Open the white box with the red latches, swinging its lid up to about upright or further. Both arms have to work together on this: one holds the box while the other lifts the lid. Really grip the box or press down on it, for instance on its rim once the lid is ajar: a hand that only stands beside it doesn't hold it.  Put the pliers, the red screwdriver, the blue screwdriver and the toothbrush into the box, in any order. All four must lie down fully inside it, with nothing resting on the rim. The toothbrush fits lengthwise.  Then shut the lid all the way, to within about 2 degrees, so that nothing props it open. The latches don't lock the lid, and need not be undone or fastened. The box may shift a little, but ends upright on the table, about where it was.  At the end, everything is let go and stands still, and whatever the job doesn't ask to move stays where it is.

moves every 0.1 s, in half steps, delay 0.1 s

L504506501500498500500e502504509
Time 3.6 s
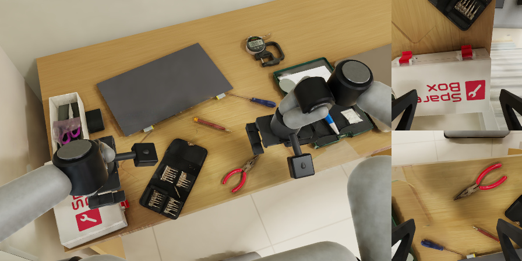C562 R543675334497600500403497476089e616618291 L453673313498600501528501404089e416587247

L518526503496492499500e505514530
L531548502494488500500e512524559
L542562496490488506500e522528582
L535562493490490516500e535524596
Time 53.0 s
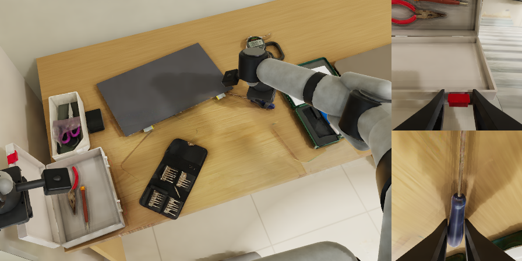C562 R548707382521598493532500595018e570616321 L416663294490599496537500407030e428563222

R516500477
R498472485
R484442490
R452420486499486502490
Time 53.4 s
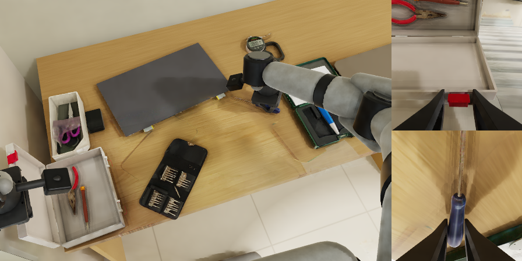C562 R549703378522597492533500595018e575613320 L416663294490599496537500407030e428563222

R430412476503470505490
R433434464501470504490
R448452468499476504490
R481478478498490501490
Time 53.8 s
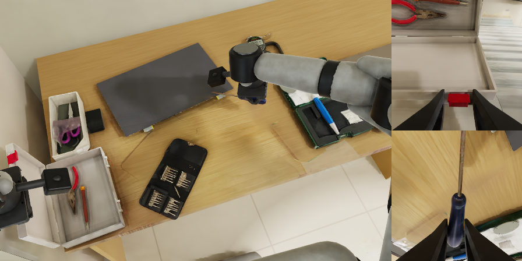C562 R535689374520598501512497599018e577605320 L416663294490599496537500407030e428563222

R501494488
R504500491
R503502490
R501502490
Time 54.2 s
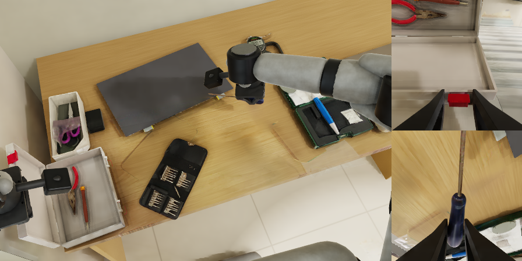C562 R535688374520598501511497599018e577603320 L416663294490599496537500407030e428563222

R501500490
R500500492
R501500496
hold
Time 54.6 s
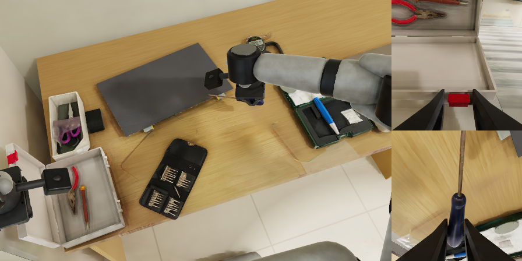C562 R535688373519598499512498599018e577603320 L416663294490599496537500407030e428563222

hold
R494502500500496500490e496500501
R476504504502488501490e487502503
R453510513506476502490e476504506
R423514519509462504490e465508507
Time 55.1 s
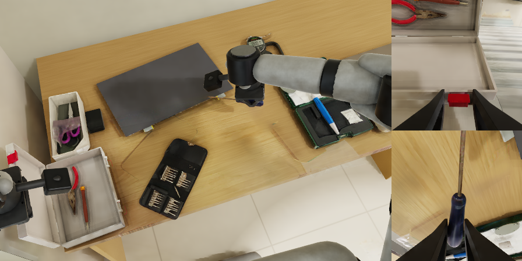C562 R532689372519598500505499600018e575603321 L416663294490599496537500407030e428563222

R399514523513452505490e454510509
R377512520515444506490e446510509
R357512508516436508490e438510509
R340512496516428508490e433508505
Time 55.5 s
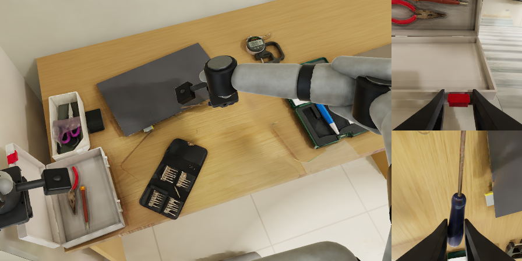C562 R513692374514598511473493596018e567605322 L416663294490599496537500407030e428563222

R329508481516424508490e425508501
R321504464516420510490e424506499
R321500443513418512490e423502494
R329500427512418509490e422500490
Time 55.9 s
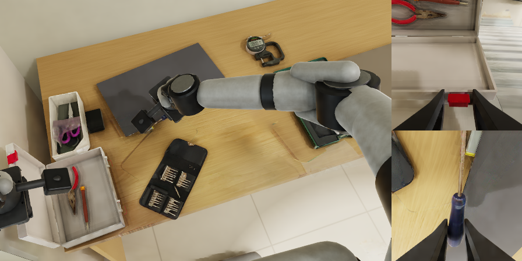C562 R476695366495597524424481562018e551606322 L416663294490599496537500407030e428563222

R341498411512420509490e423498486
R354496400511422507490e426496483
R374494395507424504490e431496480
R394494398507430504490e437494480
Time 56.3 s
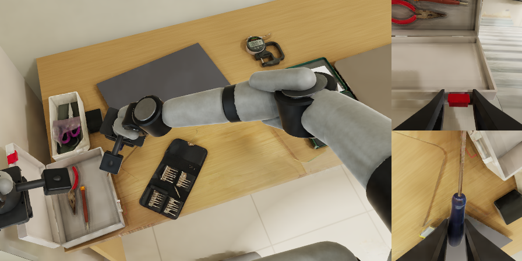C562 R448696346479595521404476511018e537605319 L416663294490599496537500407030e428563222

R415496404505438503490e445492480
R436498413504448501490e454494480
R452496432504458501490e463494482
R465496450504468501490e472494487
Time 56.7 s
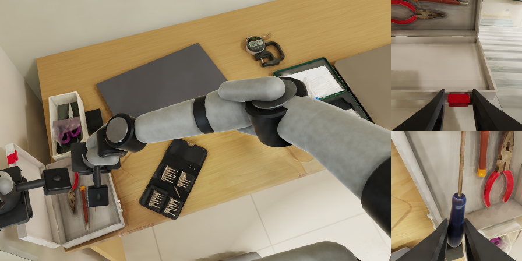C562 R436696328472595514406476475018e528604315 L416663294490599496537500407030e428563222

R480498472502480501490e484496492
R490498491501492502490e493498496
R496498501
R496498501
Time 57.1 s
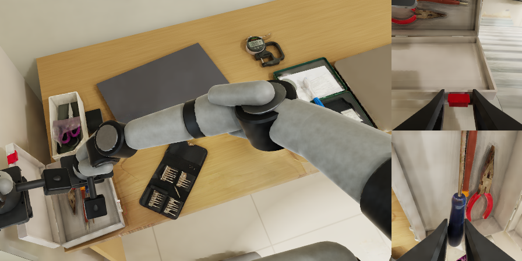C562 R434696324471595512409477467018e525604314 L416663294490599496537500407030e428563222

R495498503
R495498503
R494498500
R496498501
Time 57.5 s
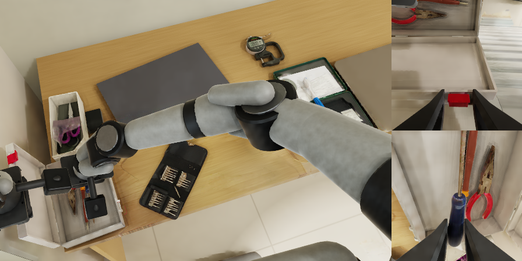C562 R433696324471595512409476467018e525604314 L416663294490599496537500407030e428563222

hold
hold
hold
hold
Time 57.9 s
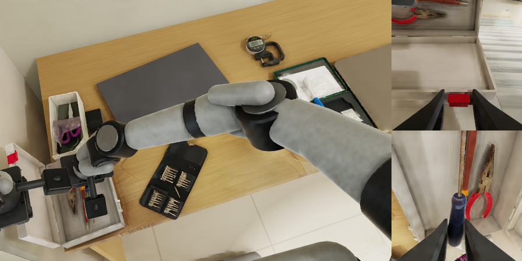C562 R433696324470595512409476466018e525604314 L416663294490599496537500407030e428563222

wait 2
R498512499
R496524499
R496530493
R497524487
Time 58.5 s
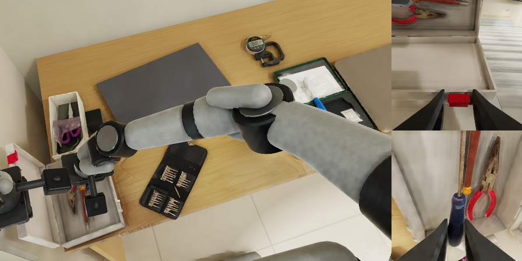C562 R433698326470594514409476467018e524605313 L416663294490599496537500407030e428563222

R495522488
R494526492
R496532491
R497522489
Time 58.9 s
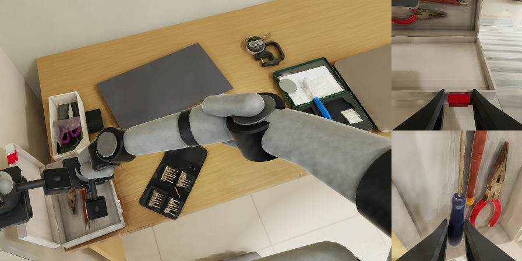C562 R432704326470594514409476467018e522609312 L416663294490599496537500407030e428563222

R497512489
R498506491500498500514
R500504494500498500509
R500502494500498500507
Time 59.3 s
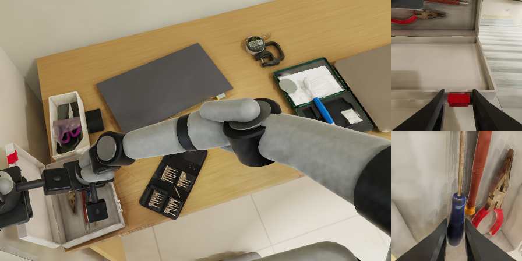C562 R432705325470594513409476467026e521611311 L416663294490599496537500407030e428563222

R499500496
R499502496
R499502496
R506480491
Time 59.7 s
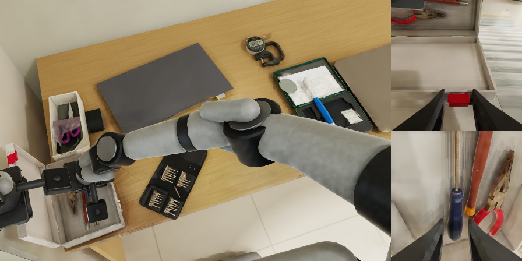C562 R431705325470594513409476466026e522609311 L416663294490599496537500407030e428563222

R515458491
R532436502502500492510
R555434520506504483510
R564436533510504478506
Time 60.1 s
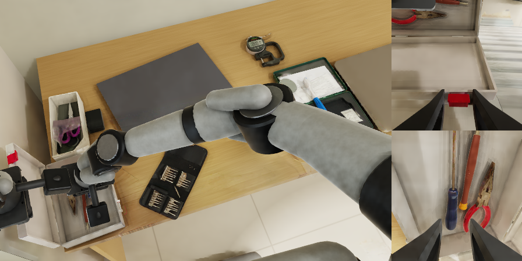C562 R436695322473595513409480464035e526602314 L416663294490599496537500407030e428563222

R568442534511502474500
R558454530510502476500
R546462522507502481500
R525478508503502490500
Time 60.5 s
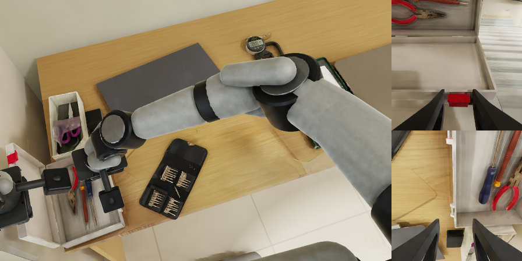C562 R448686328488597521407497463036e530592316 L416663294490599496537500407030e428563222

R508490500
R502496499
R501498496
R503498497
R503498497
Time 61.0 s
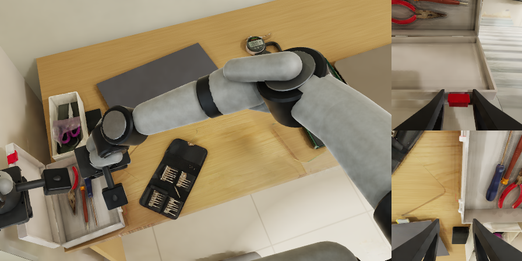C562 R449685328489597521407498463036e531590316 L416663294490599496537500407030e428563222

hold
hold
hold
R504500509e504500501
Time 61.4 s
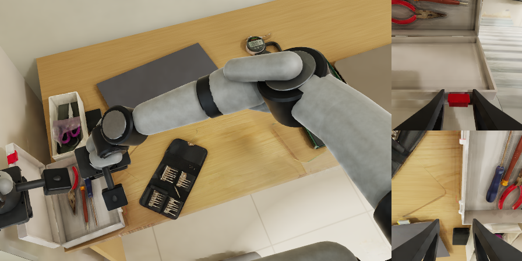C562 R449685328490597521407498464036e533590317 L416663294490599496537500407030e428563222

R517506537503500503500e515500506
R540514578508500508500e532502510
R568522621512502511500e552502515
R605528647514502508500e566502517
R635528655514502508500e577500516
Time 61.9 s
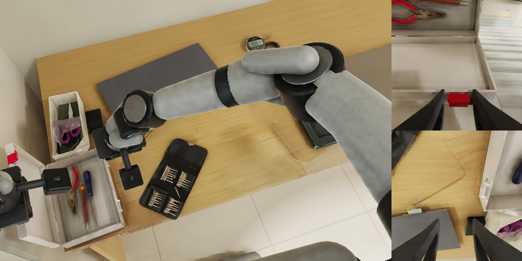C562 R457687344484595526407494464036e539590319 L416663294490599496537500407030e428563222

R666530650513500505500e588500512
R701530643512498501500e595498508
R728528625509498498500e599496501
R750524596503496495500e601494493
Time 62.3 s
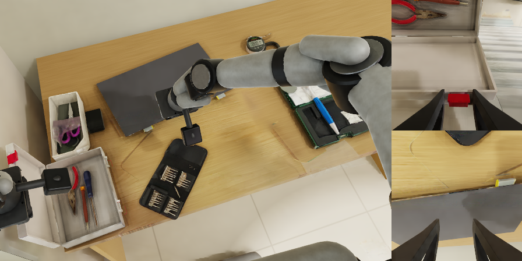C562 R496692376479592534408494462036e558589320 L416663294490599496537500407030e428563222

R762518566498498491500e599492484
R764512533493500488500e592490478
R757508505489502487500e586490473
R736502481487502488500e576490470
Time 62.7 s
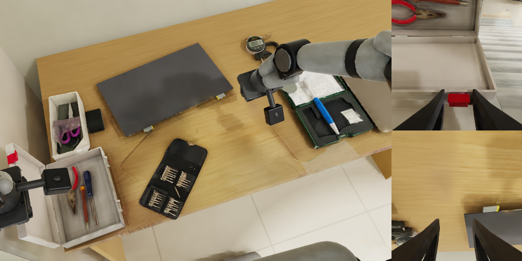C562 R547694386485594531408498461036e576587317 L416663294490599496537500407030e428563222

R709496465484504490500e565490471
R674494460486504492500e552492474
R627494463487504495500e537494478
R574498470491502496500e522496487
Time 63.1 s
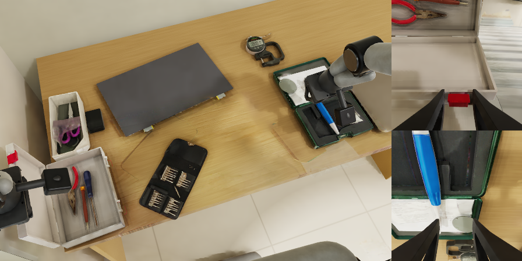C562 R583692380491597523406500465036e587585312 L416663294490599496537500407030e428563222

R529502485e507498496
R508502494
R501502496
R499502496
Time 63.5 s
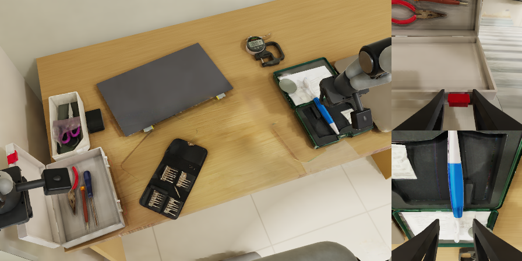C562 R586692378492597522406500466036e589585311 L416663294490599496537500407030e428563222

R499502496
hold
hold
hold
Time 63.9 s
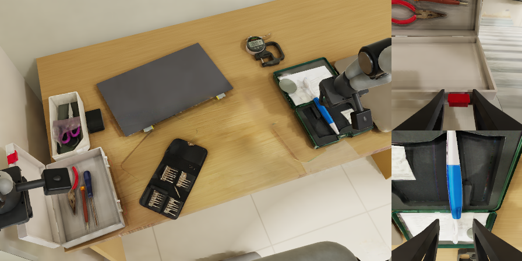C562 R586693378492597521406500465036e589585311 L416663294490599496537500407030e428563222

hold
R503512497500498500500
R504524493500494500500
R504530493500492500500
R502534494
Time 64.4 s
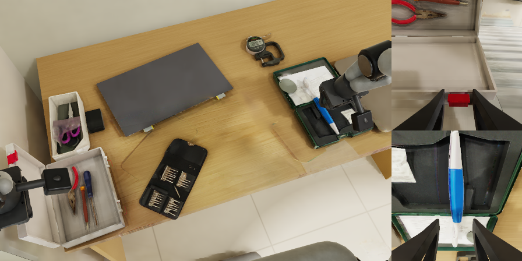C562 R587696377492597521408500461036e589587312 L416663294490599496537500407030e428563222

R500530500
R498530501
R495520503e510520501
R493514504e513516499
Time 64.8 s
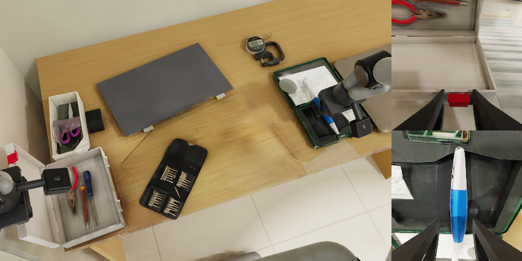C562 R586701377491597521408500460036e588591313 L416663294490599496537500407030e428563222

R499516498
R512512495499502498464
R506506500501502498464
R503498505502502499479
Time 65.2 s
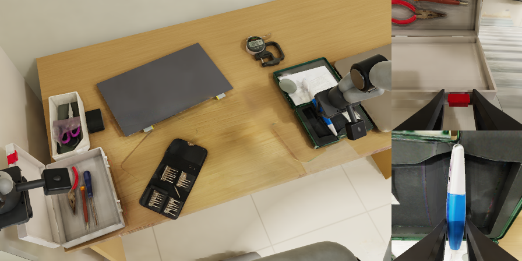C562 R585704376490597520409499459018e589593313 L416663294490599496537500407030e428563222

R503498505502502499485
R505498505502502499485
R503496505502502501485
R501470498
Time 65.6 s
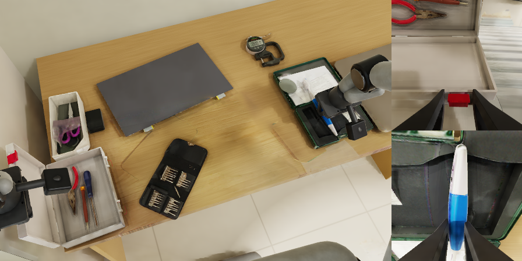C562 R586703376490597520408499460016e590591312 L416663294490599496537500407030e428563222

R499442489
R472422480501502502490
R447418474505504505490
R426424468504502507490
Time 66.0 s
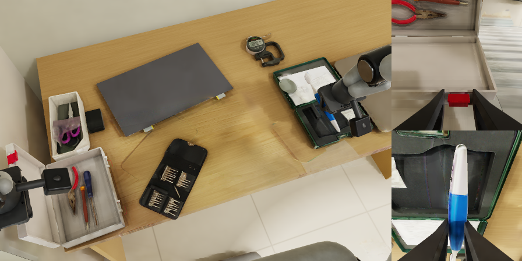C562 R581690372489597522408498461016e594582307 L416663294490599496537500407030e428563222

R421428469504502507490
R419428469504502507490
R420430465504502507490
R422432465504502507490
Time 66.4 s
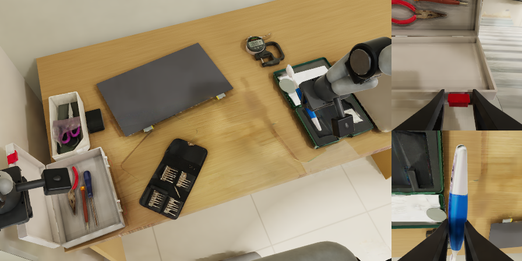C562 R563676366484595525408495461016e596571300 L416663294490599496537500407030e428563222

R422432465504502507490
R422432467504502507490
R422434467504502507490
R435446473503500505490
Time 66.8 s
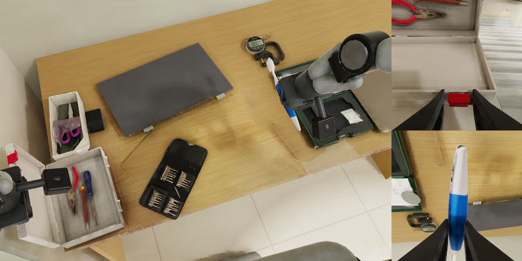C562 R547663359479594528408491462016e597564294 L416663294490599496537500407030e428563222

R447454480503500505490
R473474491e506496491
R489490495
hold
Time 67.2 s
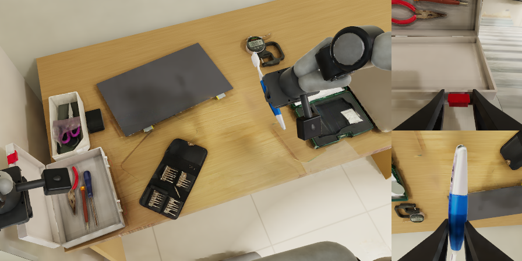C562 R539656357477592531408490462016e598561292 L416663294490599496537500407030e428563222

R503508495
R502506494
R502504494
R501502496
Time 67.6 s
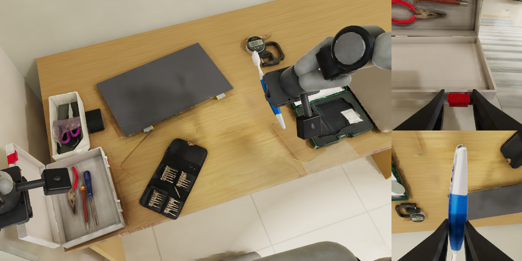C562 R540657357477593530408490462016e598561292 L416663294490599496537500407030e428563222

R501502496
hold
R496506501e497502505
R482518508501498496490e486508521
R461536515504496493490e472518542
R431554517504494491490e457530561
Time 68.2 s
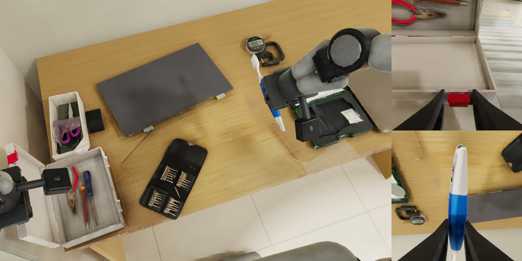C562 R538660356479593529408492461016e596563295 L416663294490599496537500407030e428563222

R407564517506492491490e444542574
R382576509506492493490e429556581
R361586493505492495490e417570582
R342588473504492499490e406582575
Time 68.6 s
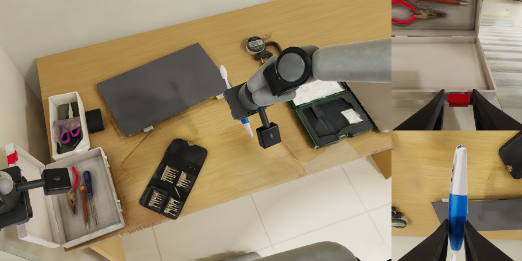C562 R517676359485593534410502456016e582574310 L416663294490599496537500407030e428563222

R324582452502494501490e397590564
R315572431501496504490e392596551
R310558414497500510490e390596534
R318544397495502511490e390592517
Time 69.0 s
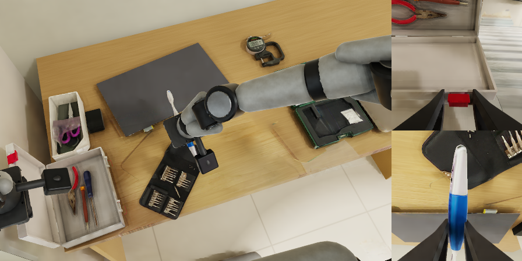C562 R487689350484592535411502454016e565589320 L416663294490599496537500407030e428563222

R330524392495506511490e396582502
R345506390493508511490e405570492
R367494399491508512490e417558485
R394486415491508510490e434544483
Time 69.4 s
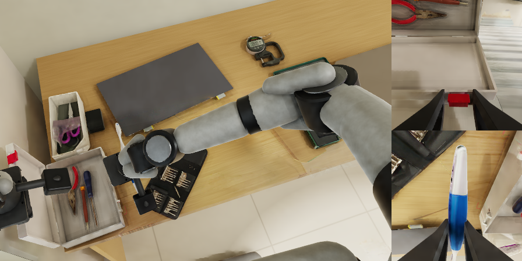C562 R456694329480592533410496457016e546604321 L416663294490599496537500407030e428563222

R423484437492508506490e450530485
R455488466495506505490e471516491
R480494489497504503490e489506495
R495500503
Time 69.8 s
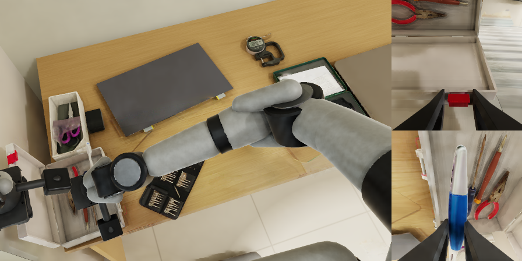C562 R442691316477593530409490459016e537610318 L416663294490599496537500407030e428563222

R498500508
R498498508
R498498506
R497498505
R497498505
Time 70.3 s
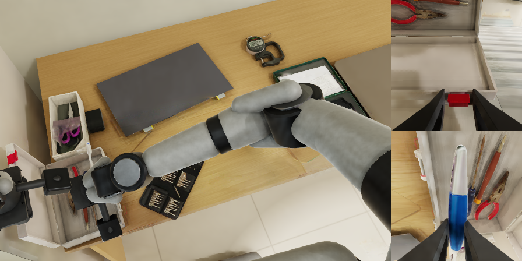C562 R442692317477593530409490461016e537610318 L416663294490599496537500407030e428563222

hold
hold
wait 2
R499512498
R498522493
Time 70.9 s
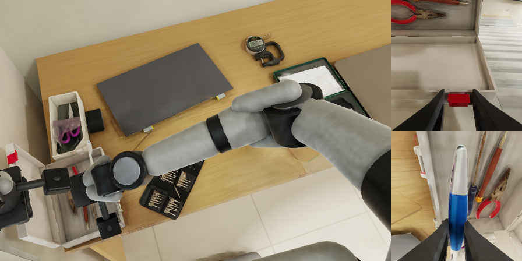C562 R442692318477593530408490462016e536611318 L416663294490599496537500407030e428563222

R496528491
R495530486
R492520492
R495516486
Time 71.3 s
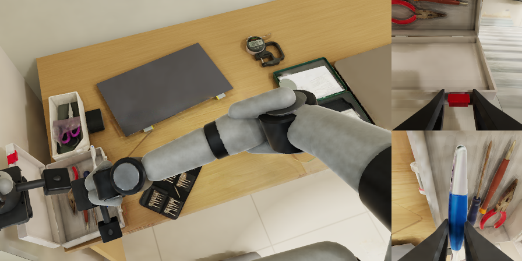C562 R443698316479593529407491463016e535614317 L416663294490599496537500407030e428563222

R499516481
R501524482496496501490
R497526489492496498490
R495524495486498496490
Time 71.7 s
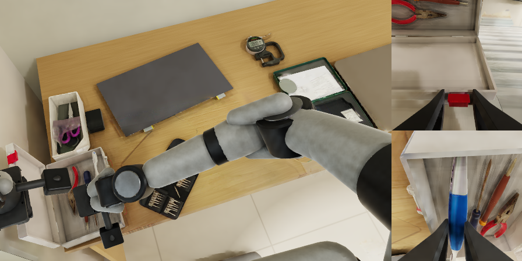C562 R443701315479594528407491463016e535616316 L416663294490599496537500407030e428563222

R492520492483498495490
R493514494486498498490
R494512492490496499490
R496506493494496500490
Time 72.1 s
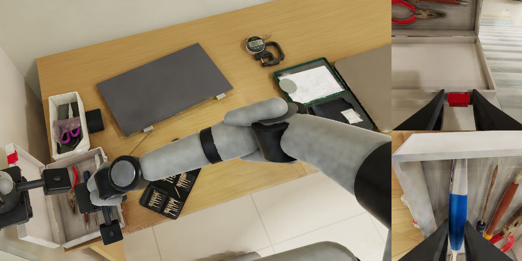C562 R443706315483597519407491464016e533618315 L416663294490599496537500407030e428563222

R495502495
R494498492499498502514
R495498495499498502508
R495498495499498502506
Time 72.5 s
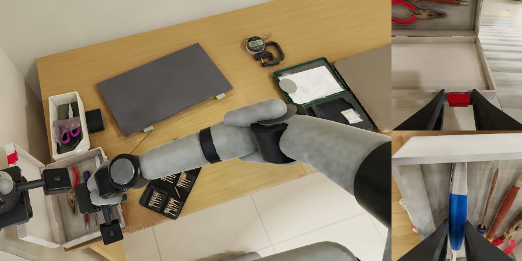C562 R443706315483597518407491464024e533618315 L416663294490599496537500407030e428563222

R497500495
R497500495
R497500497
R504472493
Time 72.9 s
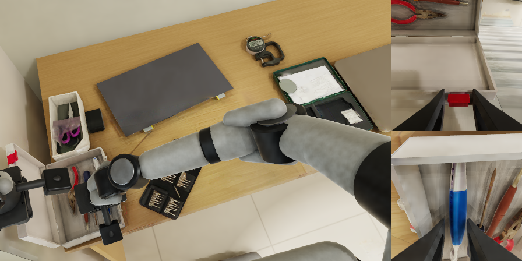C562 R442706314483597518407490464024e534617315 L416663294490599496537500407030e428563222

R509446488
R530424506
R550418530
R575430554503504495500
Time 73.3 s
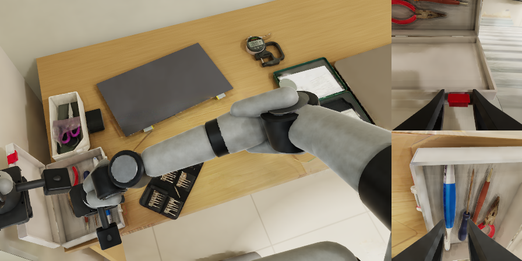C562 R446692311480597516409487462024e540611318 L416663294490599496537500407030e428563222

R583440563503504495500
R585442563
R586440559
R582438558
